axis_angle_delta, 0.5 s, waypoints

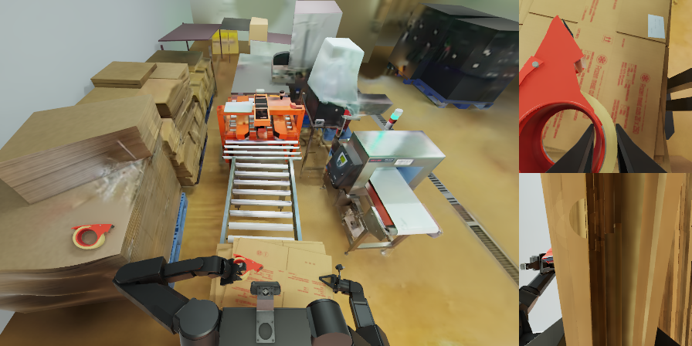R 236 -329 967, 32 94 -14, -2 -14 -99, 34. L 216 95 1119, -2 -60 -80, -100 0 2, 21. Camera -73 45 2155, 67 -4 -74, -2 -100 3

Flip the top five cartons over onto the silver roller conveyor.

right position: 0.0 0.6 0.3; rotation: -0.05 -0.37 0.93 1.6; gripper: 0.0
left position: -0.7 3.1 1.0; rotation: -0.27 -0.92 0.28 1.0; gripper: 0.0
